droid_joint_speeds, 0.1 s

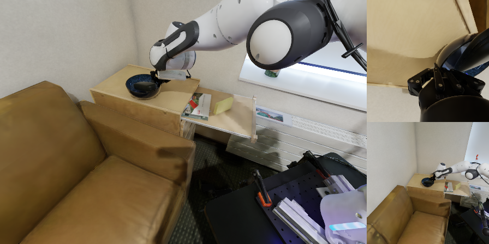R joints 22 73 -5 -54 18 151 9, 819 289 39, 35 21 -91, 0 97 23, 9. Camera 62 442 484, 67 -28 -69, -34 -94 6

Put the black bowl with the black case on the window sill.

[0.00, -0.08, 0.00, -0.06, 0.00, -0.02, -0.01, 1.00]
